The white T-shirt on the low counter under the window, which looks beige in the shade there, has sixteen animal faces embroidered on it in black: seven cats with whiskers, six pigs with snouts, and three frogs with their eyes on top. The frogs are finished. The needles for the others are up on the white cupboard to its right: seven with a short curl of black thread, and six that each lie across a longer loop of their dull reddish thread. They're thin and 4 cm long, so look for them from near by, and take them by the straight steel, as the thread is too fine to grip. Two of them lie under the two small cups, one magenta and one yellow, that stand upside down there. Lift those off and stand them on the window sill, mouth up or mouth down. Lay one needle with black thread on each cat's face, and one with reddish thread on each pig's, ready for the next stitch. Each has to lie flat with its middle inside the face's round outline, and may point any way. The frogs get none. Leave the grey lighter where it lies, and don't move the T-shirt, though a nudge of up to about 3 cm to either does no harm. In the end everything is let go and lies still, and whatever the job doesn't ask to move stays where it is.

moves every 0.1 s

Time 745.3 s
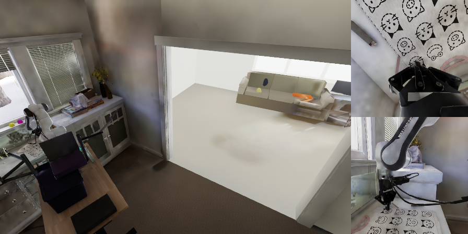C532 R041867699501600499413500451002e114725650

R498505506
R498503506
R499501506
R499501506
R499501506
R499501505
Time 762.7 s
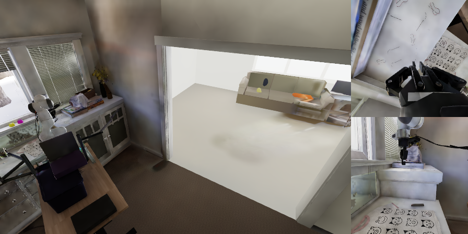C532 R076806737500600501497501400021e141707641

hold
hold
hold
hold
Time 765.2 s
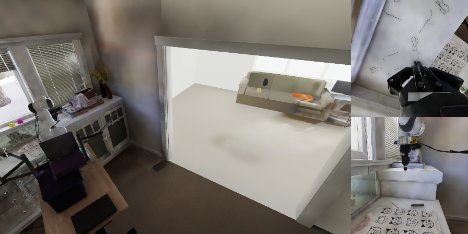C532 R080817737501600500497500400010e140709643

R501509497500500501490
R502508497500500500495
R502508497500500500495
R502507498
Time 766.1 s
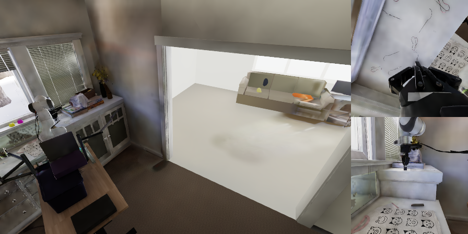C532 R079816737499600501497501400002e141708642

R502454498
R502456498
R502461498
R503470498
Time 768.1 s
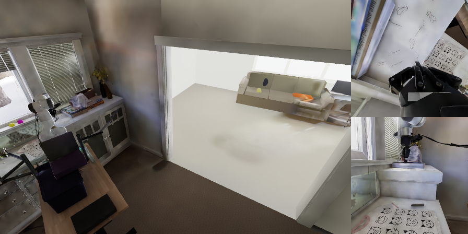C532 R080803736500600500497500400002e144706639

hold
hold
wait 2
R497500491500501500498
R496500482500502500498
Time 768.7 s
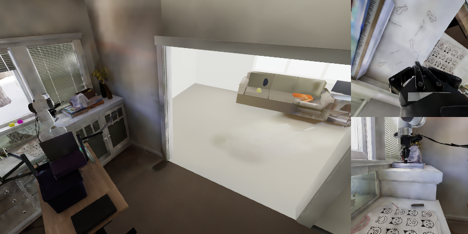C532 R080803736500600500497500400002e144706639

R493502461500505500498
R491503443501507500498
R490514426501511501498
R489525416502514501498
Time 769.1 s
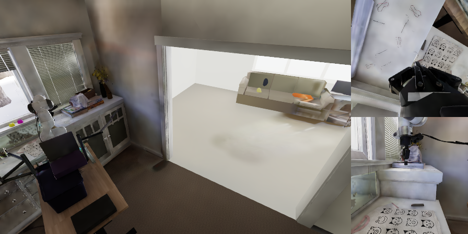C532 R076807722502600499488499401002e146705634

R492545420502517502498
R495561428502519502498
R499574439502520502498
R500580447501519501498
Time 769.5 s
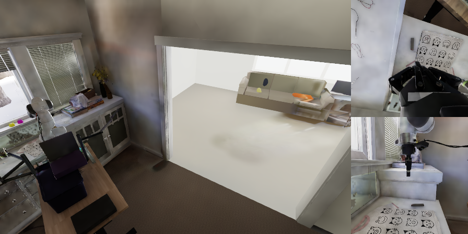C532 R073825701501600499470500405002e148703629

R499582451501517501498
R496584454501516501498
R494580463501511501498
R495577470501507501498
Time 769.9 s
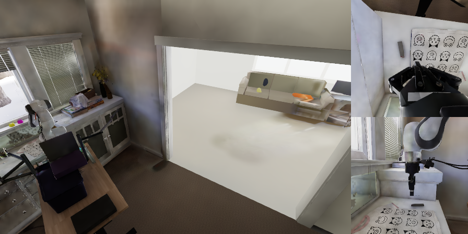C532 R073846689501600500458500409002e143705632

R496563482500503501498
R497552491
R498537498
R497527501
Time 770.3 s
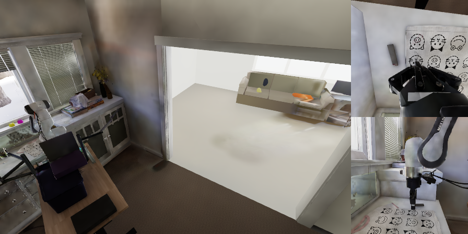C532 R073864683501600499456500410002e132710639

R497517503
R496511503
R496506504
R496503504
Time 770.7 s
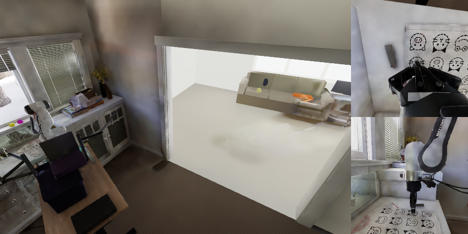C532 R073868683501600499456500410002e129712641

R496502504
R496501503
R497501503
R498501502
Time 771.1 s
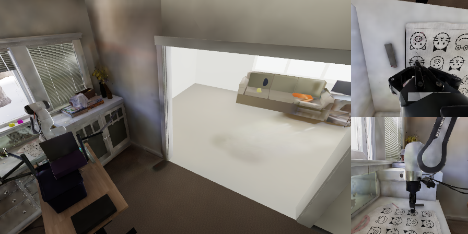C532 R073868683500600500456500410002e129712641

R499501502
hold
hold
hold
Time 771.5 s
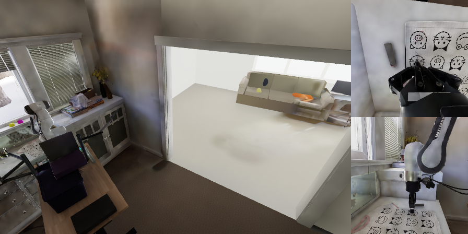C532 R072868684500600500456500410002e128712641

hold
hold
hold
R500499499500500500518
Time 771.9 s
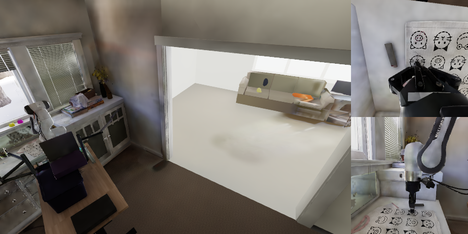C532 R072868684500600500455500410003e128712641

R500498499500500500518
R500489499500503500515
R500480500500505500505
R504461502500511500500
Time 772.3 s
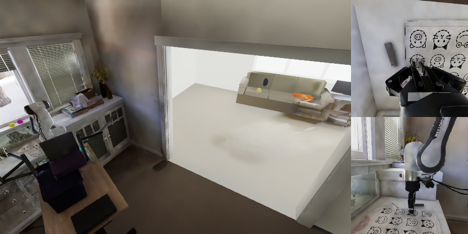C532 R072867684500600501453500412020e130711640

R509444503500516499500
R519426508499525499500
R527414512499532499500
R534407516499540499500
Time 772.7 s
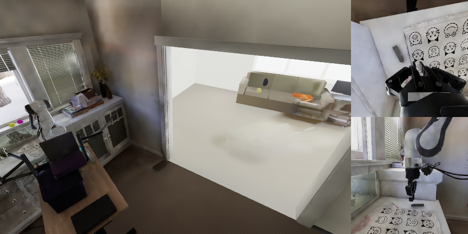C532 R073853688500600501436500423020e138707634

R538406517499545499500
R541408518499548499500
R543410519499550499500
R548417524499551498500
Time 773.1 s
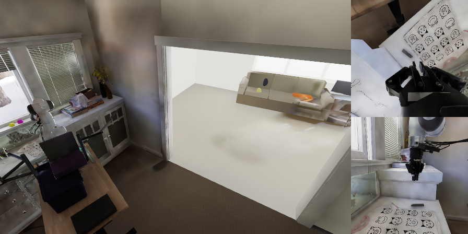C532 R082823696498600500406498467020e157702622

R553423528499551497500
R561441537499550497500
R568457544499549497500
R573478548499544496500
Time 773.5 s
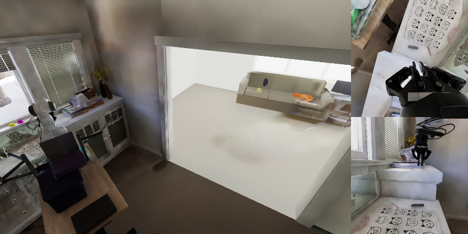C532 R096806709496600500402496518020e165701616

R574493549498540495500
R565501542498531495500
R555504536498524495500
R540504527498516495500
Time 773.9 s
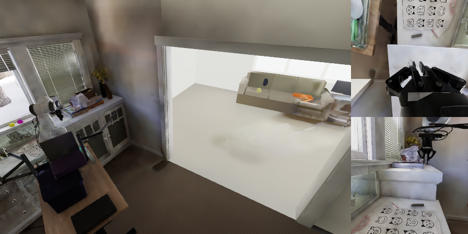C532 R113805722496600501412496548020e165701618

R530503520498511495500
R522502514499507495500
R518501510499504495500
R514500506499502495500
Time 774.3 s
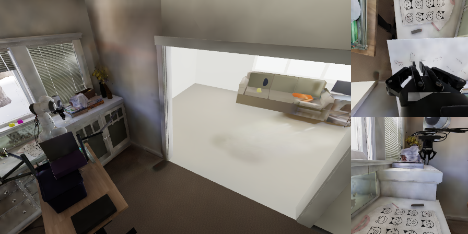C532 R117806726496600500416497554020e163702621

R512499503499501496500
R511499502499501496500
R511499501499501496500
R511499501499501496500
